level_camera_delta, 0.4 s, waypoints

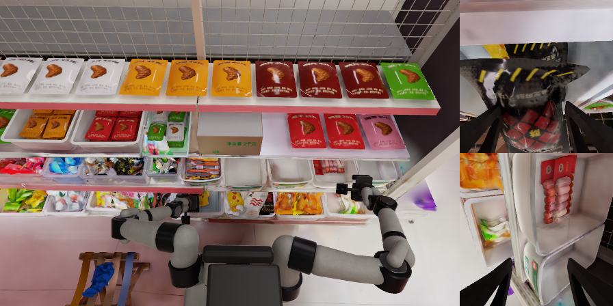R 543 1072 525, 2 79 62, 2 -62 79, 59. L -207 1350 576, 1 82 57, -100 0 2, 66. Camera 1486, 0 84 54, 100 -1 0

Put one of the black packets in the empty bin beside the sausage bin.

R500500500500500500502 L501481487487500500494
